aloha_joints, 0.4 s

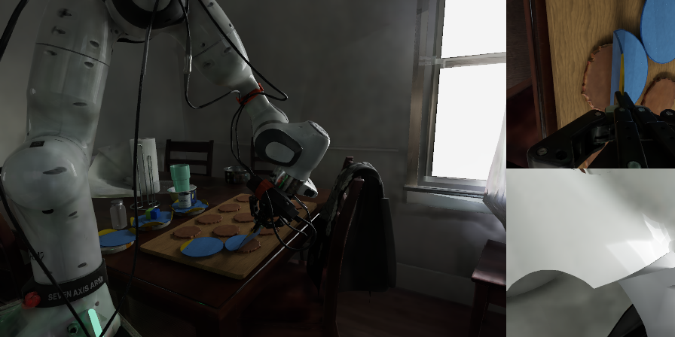R joints -20 17 4 -128 32 123 -53, 465 -31 79, -15 52 -84, -20 82 54, 2. Camera -123 -622 437, 69 69 -21, 70 -71 -4
[-0.351, 0.298, 0.073, -2.241, 0.564, 2.140, -0.921, 0.02]

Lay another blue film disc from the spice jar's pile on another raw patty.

[-0.360, 0.313, 0.064, -2.239, 0.581, 2.147, -0.956, 0.00]
